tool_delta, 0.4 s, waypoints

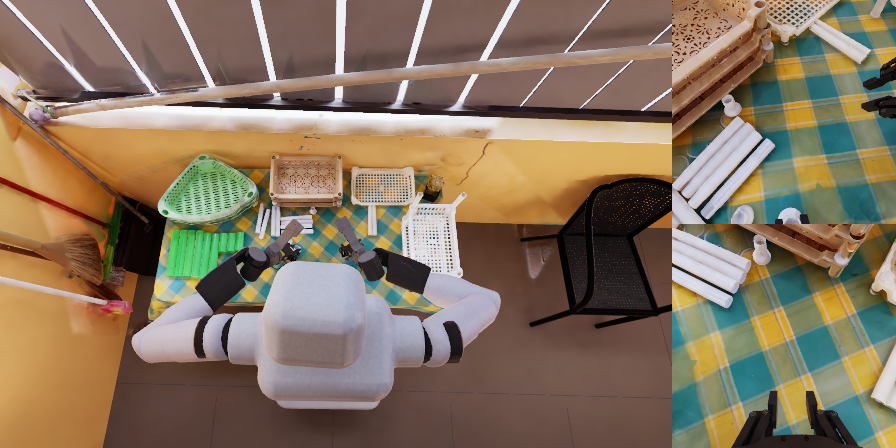R 58 1242 325, -24 85 47, 88 -2 48, 26. L -131 1229 304, 39 84 38, 71 -1 -71, 16. Camera 1309, 1 95 31, 100 -1 0

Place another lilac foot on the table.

R591460554482501533501 L433566474476498540484
